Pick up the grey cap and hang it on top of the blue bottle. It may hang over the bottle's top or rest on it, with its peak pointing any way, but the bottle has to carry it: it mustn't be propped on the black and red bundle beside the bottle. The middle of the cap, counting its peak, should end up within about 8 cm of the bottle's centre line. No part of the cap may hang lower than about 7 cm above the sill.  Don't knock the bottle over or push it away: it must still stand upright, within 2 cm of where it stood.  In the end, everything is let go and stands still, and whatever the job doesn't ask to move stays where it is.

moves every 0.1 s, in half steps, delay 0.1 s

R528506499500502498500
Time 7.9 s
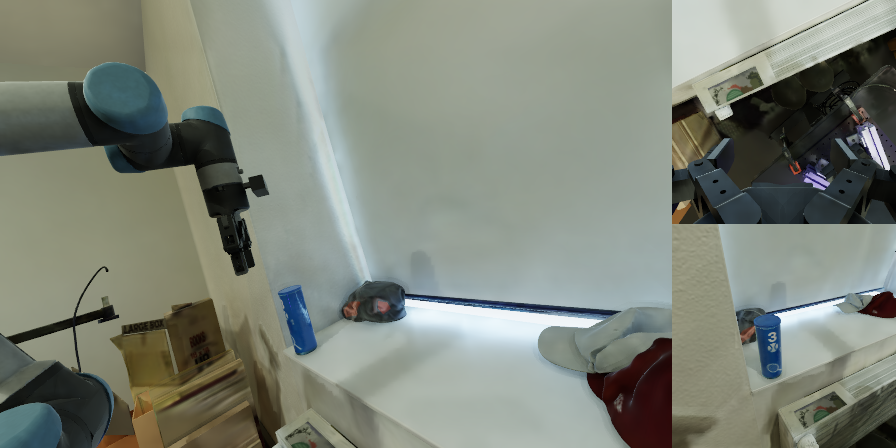C500 R453505381499600501517501401085

R557514496501504494500
R601524495503506490500
R622532492503508488500
R642538492503510488500
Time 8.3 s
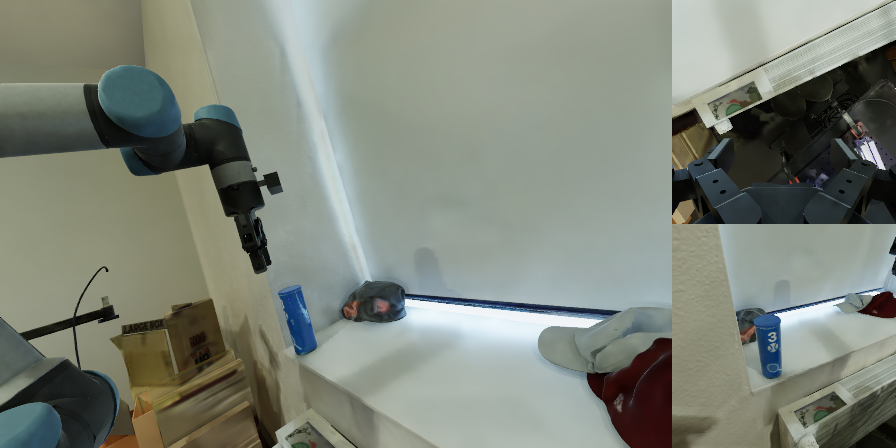C500 R465507381504600502515502401085

R642540490503510488500
R646540490503510488500
R646540490503510488500
R648540491504512486500
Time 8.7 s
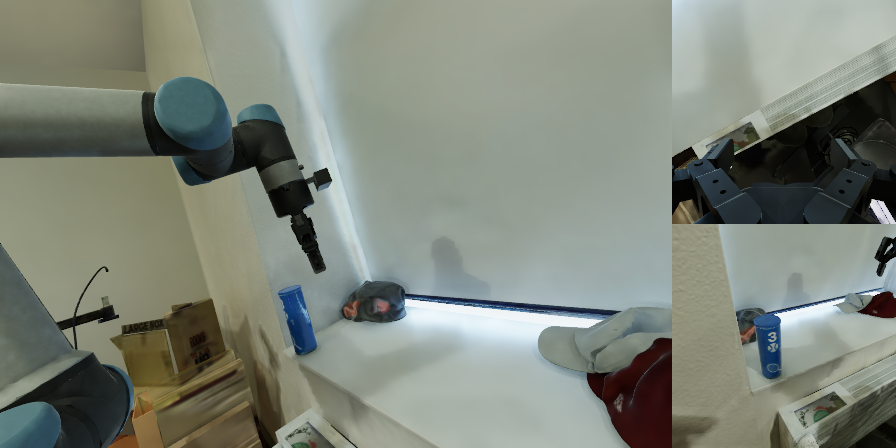C500 R494515379513599504508503400085

R646540490504510486500
R646538490504510486500
R646538490503510488500
R646538490503510488500
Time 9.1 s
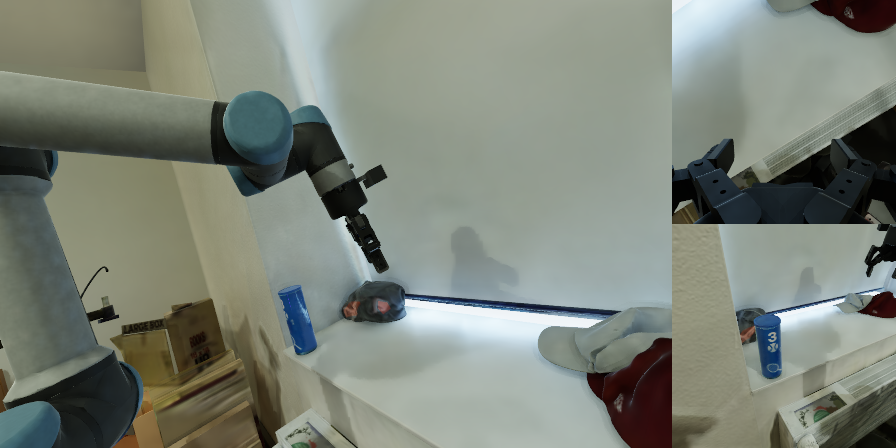C500 R520521378522597506502505400085

R646540490503510488500
R646544492504510486500
R646548492504512486500
R644554492504512486500
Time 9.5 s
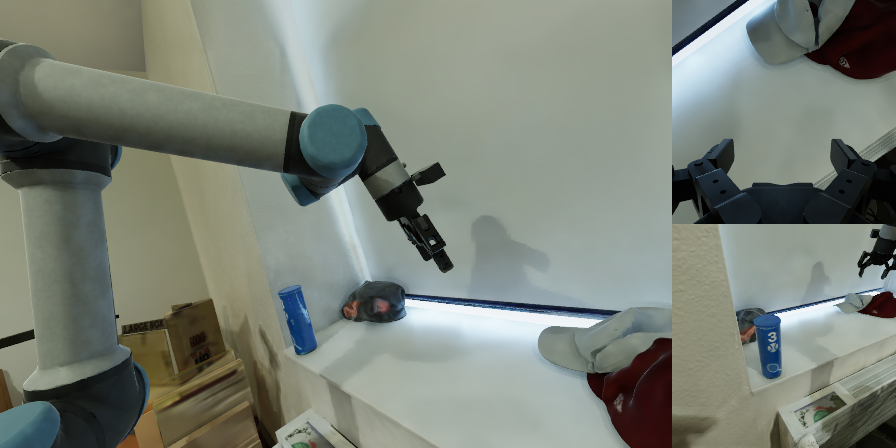C500 R547528376531595506496508400085

R642556490503510488500
R638560489503508490500
R638564489503506492500
R636572491503506494500
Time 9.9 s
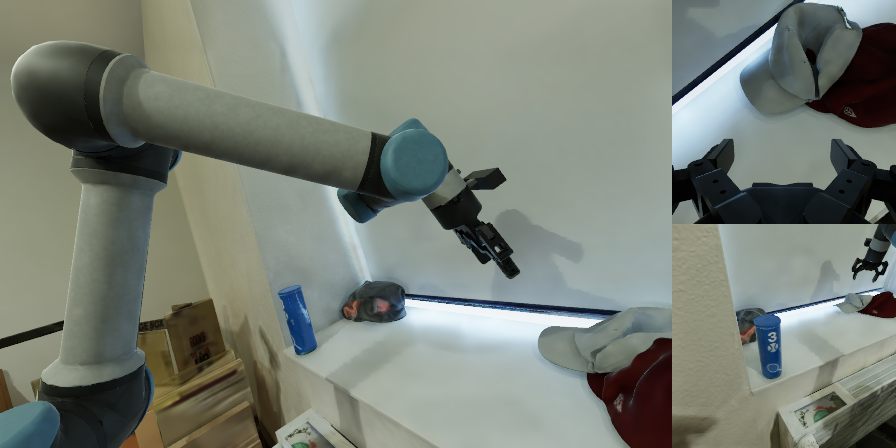C500 R572537375538592506492510401085

R634574491503506494500
R626576492503506494500
R620576491501504494500
R593566492500504496500
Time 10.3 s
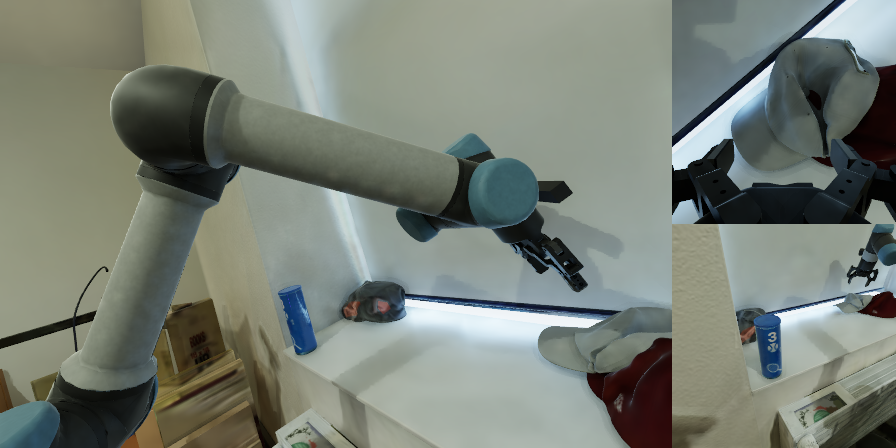C500 R593548374542591506489512401085

R573554494
R537530496
R516516498
R498508498
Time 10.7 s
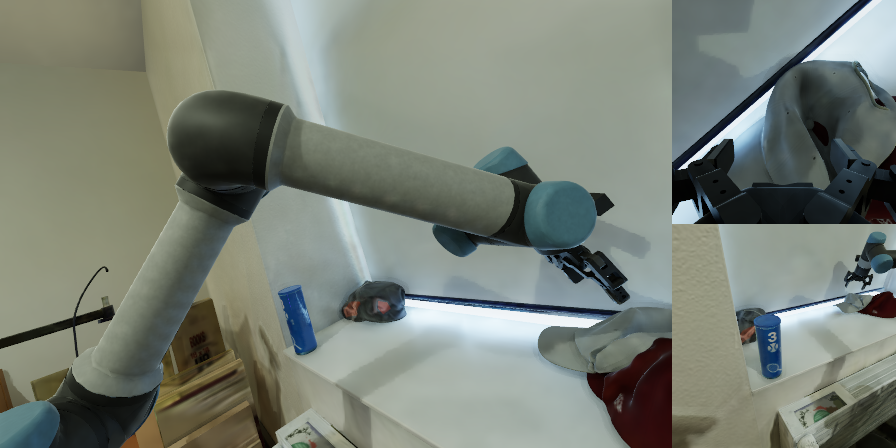C500 R605555373544590506488512401085

R498508498
R498508498
R498506498
R498504500
R498504500
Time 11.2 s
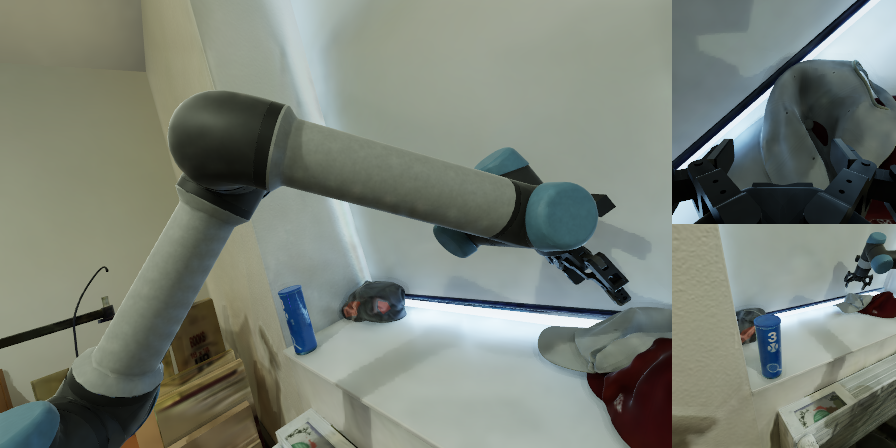C500 R605556373543590506488512401085

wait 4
R526510501500500500477
R552520500502502500477
R568536500502502500478
R564544499500502500493
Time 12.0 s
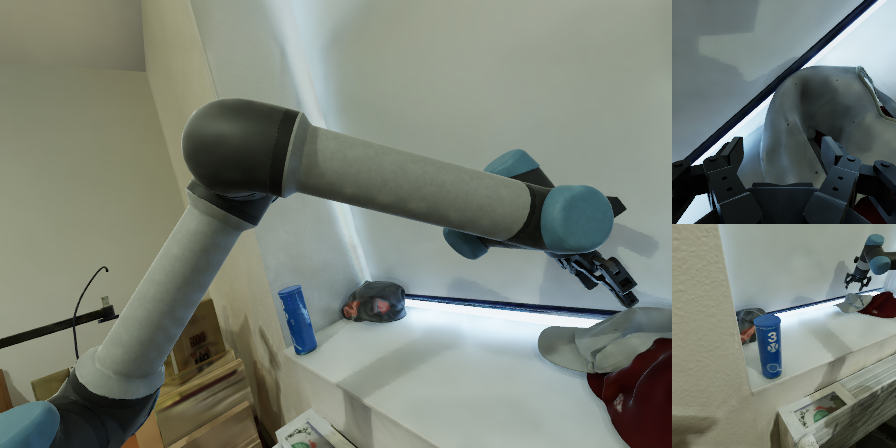C500 R610559373543590506487512402065

R546552501
R532552502
R516546502
R514538502
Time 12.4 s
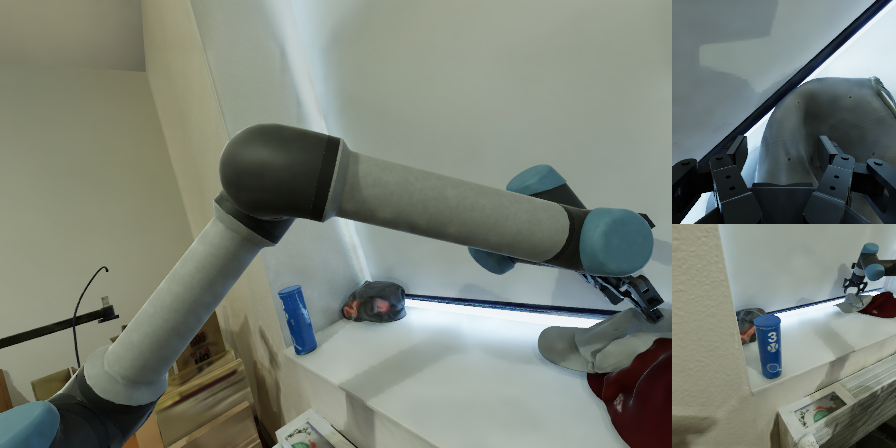C500 R618568373543590505487512402062

R508518501
R506502501
R504486502500500498460
R504480504500500498460
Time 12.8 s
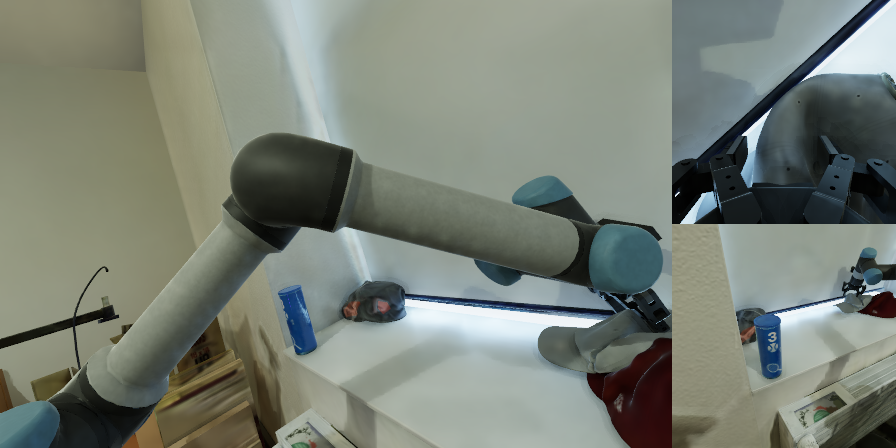C500 R618572373543590505487512402061

R504476504500500498460
R504476502500500500460
R504478502500500500463
R504474502500500498464
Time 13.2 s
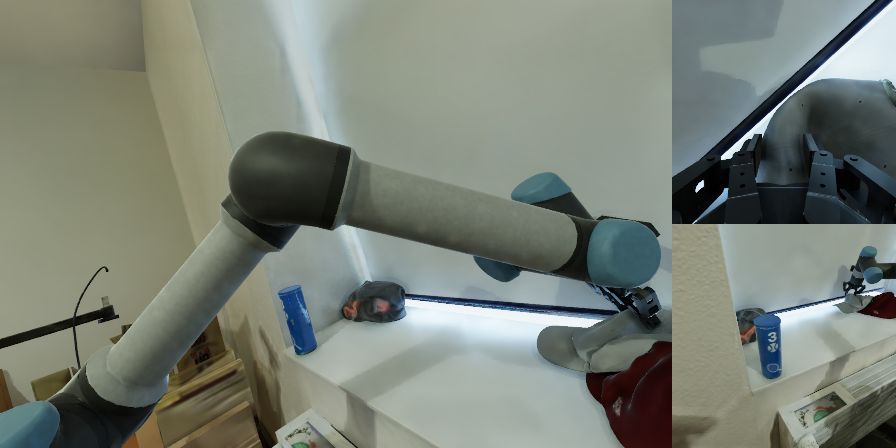C500 R619571373542591505487512402036

R504478502500500496464
R504480502500500496464
R504484502
R504484502
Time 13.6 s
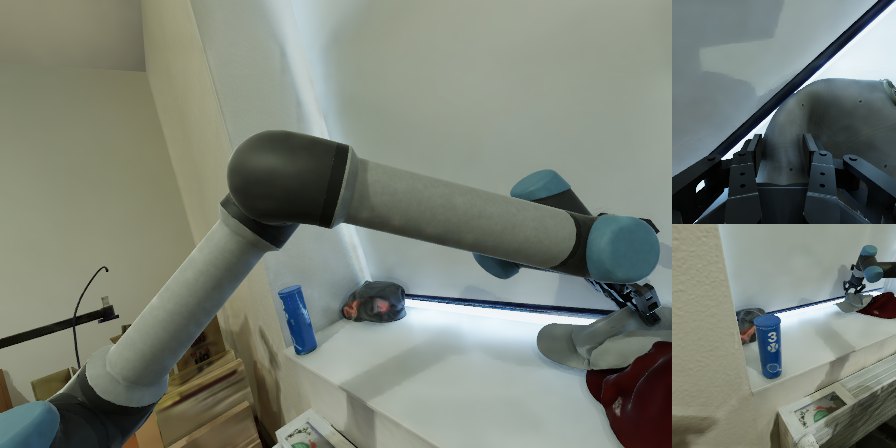C500 R619570373543590505487512402036

R504486502
R502488500
R502492500
R502494500
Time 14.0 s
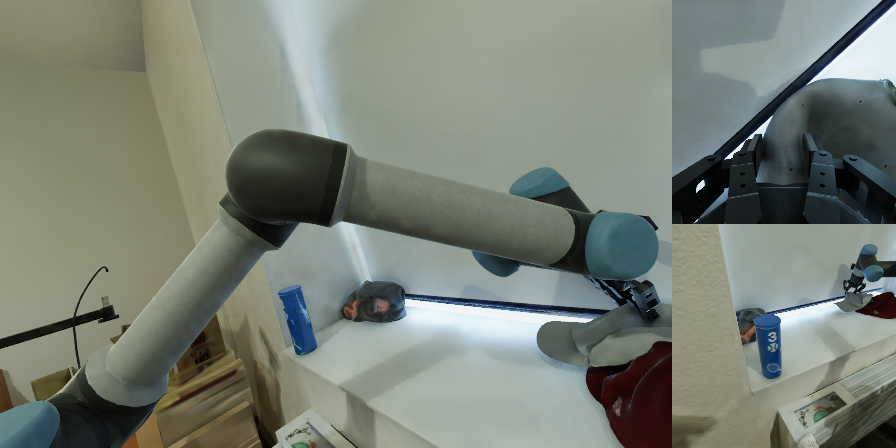C500 R619568374543590505487512402036

hold
hold
hold
R496476498
R493452495
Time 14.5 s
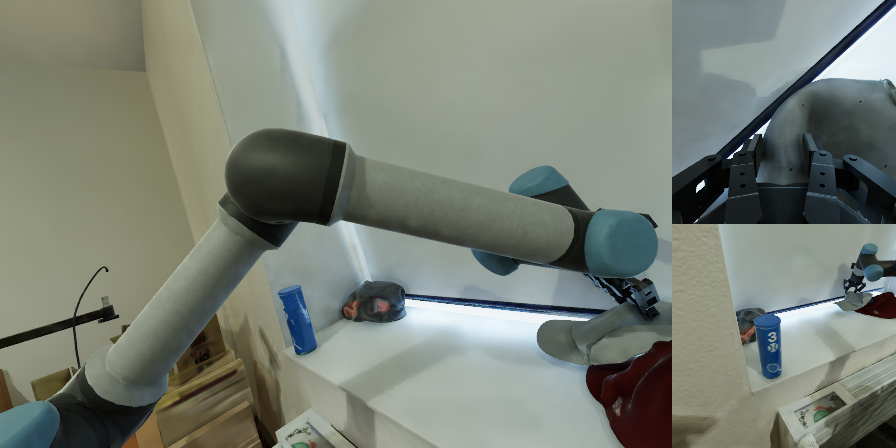C500 R619567374543590505487512402036

R485418494
R477404493
R455394503500494500490
R440398511500490500490
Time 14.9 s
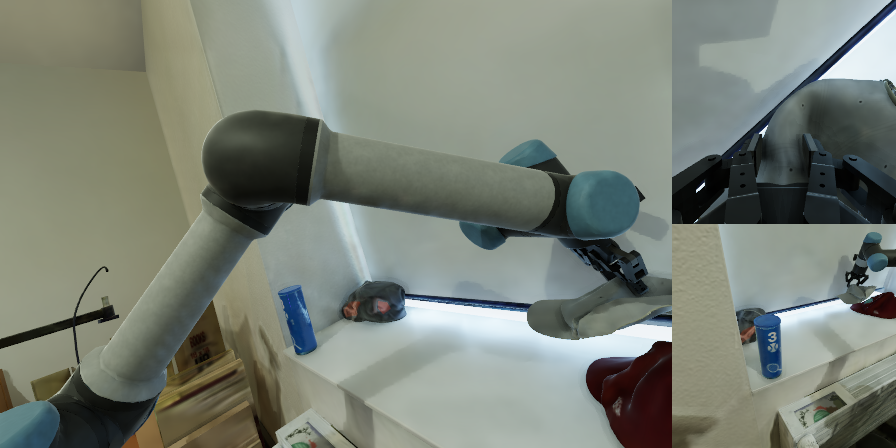C500 R615551373544590506487512402035

R414414534500476500490
R398428551500466500490
R380446567500458500490
R377454571500460500490
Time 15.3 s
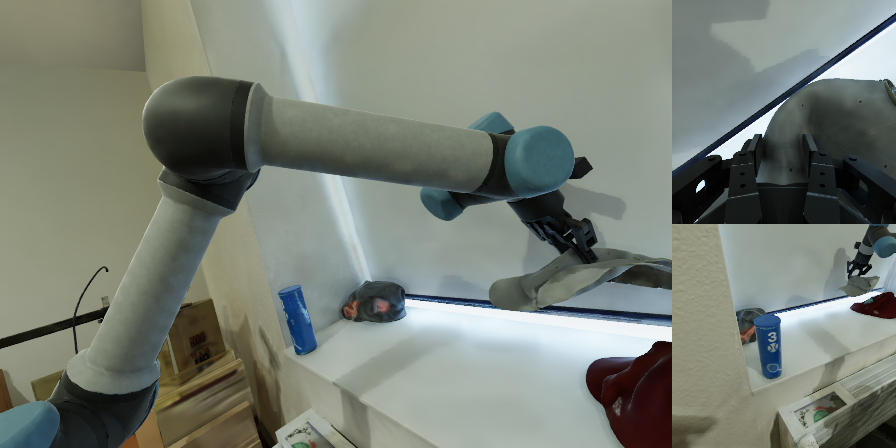C500 R601538379542590512502512401035

R375460572500462498490
R377458573500462498490
R377460573500462498490
R377460575500460500490
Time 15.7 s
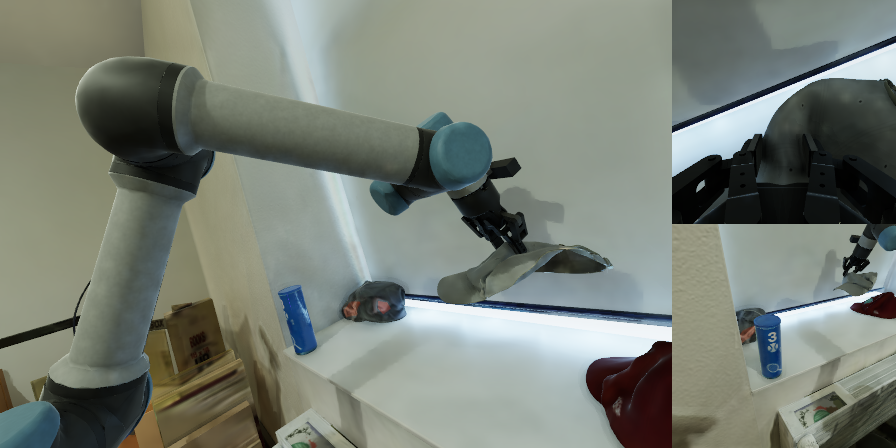C500 R579530392539589522526512404035

R375464572500462500490
R375466572500462500490
R373470572500464498490
R373470574500462498490
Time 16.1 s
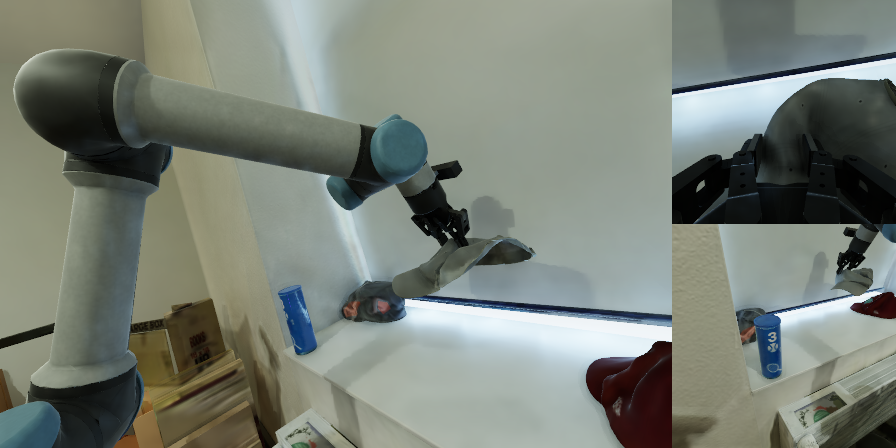C500 R554523407532589532550512414035

R373472574500462500490
R373472574500460500490
R371476574500458500490
R371478574500458498490
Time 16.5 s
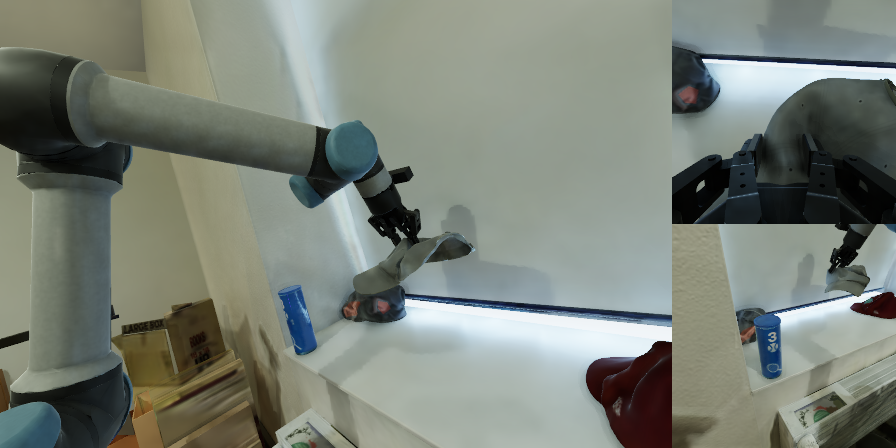C500 R535518419526589538567512427035

R373480572500458500490
R371480572500458500490
R371482572500458500490
R369484574500460500490
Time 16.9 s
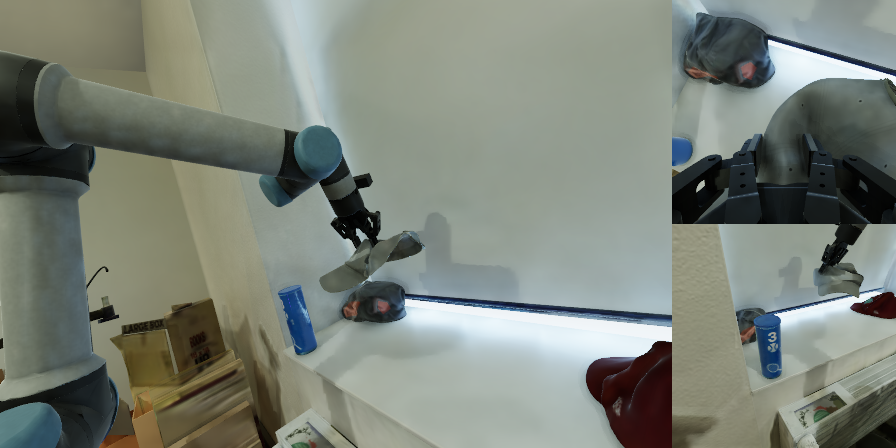C500 R512514432516589544584511447035

R371486574500460500490
R371484574500460500490
R375486570500460498490
R377484569500462498490
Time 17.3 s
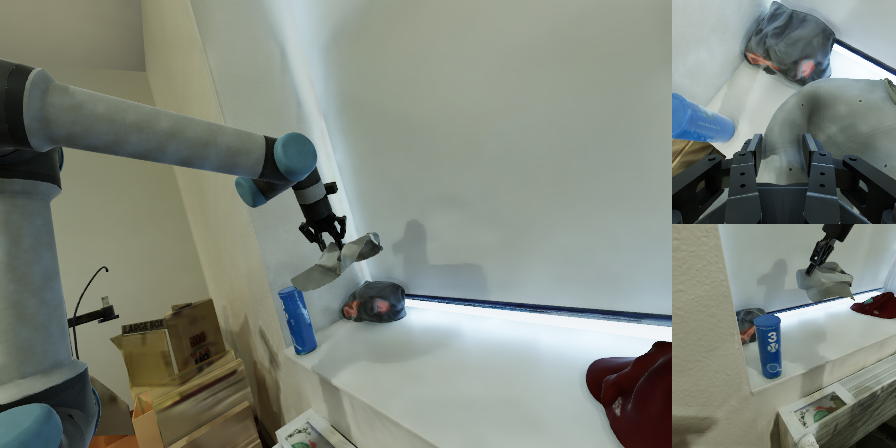C500 R489510445505589546594511469035

R401486555500470498490
R422488546500476500490
R461494524500488500490
R483498510500494500490
